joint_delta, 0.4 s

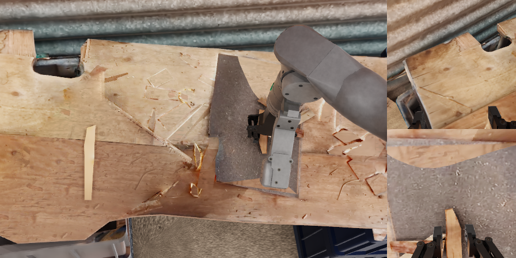R joints 100 35 -124 -75 -9 -43 55, 474 -228 26, -1 -2 -100, 14 99 -2, 26. L joints 2 53 -30 -104 -24 58 -55, 467 411 197, 74 -36 -57, -43 -90 1, 72. Camera 150 -2 845, 38 -10 -92, -4 -99 10

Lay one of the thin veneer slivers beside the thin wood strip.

R490494499506493505494501
